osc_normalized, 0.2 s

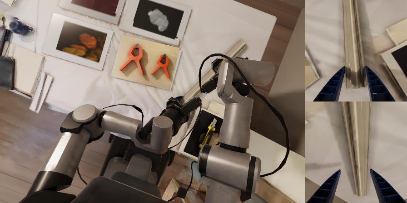R 583 -181 55, 18 -10 -98, 47 88 -1, 64. L 402 -86 24, 54 -29 -79, -48 -88 0, 44. Camera 360 63 762, -1 -1 -100, 35 -94 0

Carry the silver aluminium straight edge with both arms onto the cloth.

[0.002, 0.001, 0.001, 0.000, 0.000, 0.000, -0.25, 0.005, 0.004, 0.001, 0.000, 0.000, 0.000, 0.95]
